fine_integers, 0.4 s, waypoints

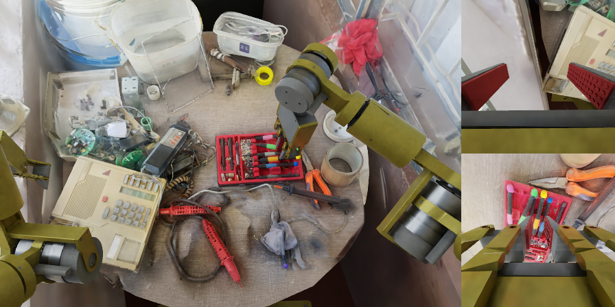R 531 -120 75, 3 6 -100, -96 -27 -5, 19. L 415 440 164, 1 1 -100, 2 -100 -1, 83. Camera 70 18 981, 45 -1 -89, -2 -100 0
53082,-12010,7469,-24559,18498,138,1855,41452,43970,16420,-31291,-251,-205,8300

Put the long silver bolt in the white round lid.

43492,-743,5425,-23818,19687,798,2006,41467,43972,16444,-31288,-243,-200,8300
